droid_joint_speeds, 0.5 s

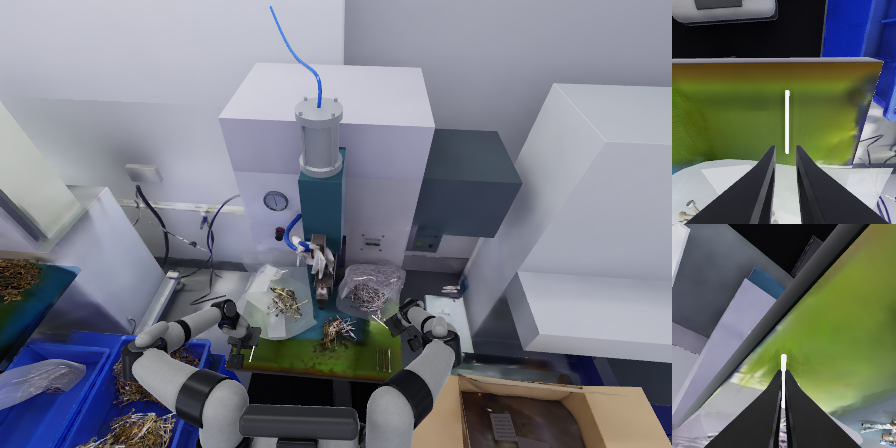R joints -58 32 -88 -54 -113 -30 17, 463 -261 14, 18 15 -97, -56 83 2, 2. L joints -60 57 -81 -88 -69 -48 -29, 357 268 62, 0 0 -100, 5 100 0, 15. Camera -122 -59 1201, 69 2 -72, 3 -100 0

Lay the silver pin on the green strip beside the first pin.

[-0.31, 0.33, -0.07, -0.65, 0.52, -0.20, -0.25, 1.00, -0.12, 0.07, 0.05, -0.11, 0.17, -0.12, 0.13, 0.77]
